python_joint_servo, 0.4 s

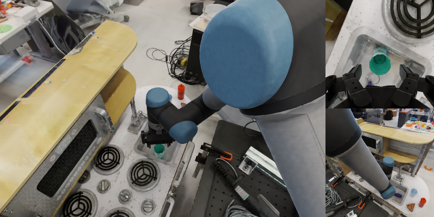R joints -207 -41 110 -156 -88 213, 552 -120 33, -3 6 -100, 87 50 0, 70. Camera 367 231 803, 26 -55 -79, -90 -43 0
arm.servo_j([-3.614, -0.715, 1.922, -2.721, -1.529, 3.716])
arm.gripper.move(0.070)

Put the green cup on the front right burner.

arm.servo_j([-3.614, -0.626, 1.896, -2.781, -1.528, 3.716])
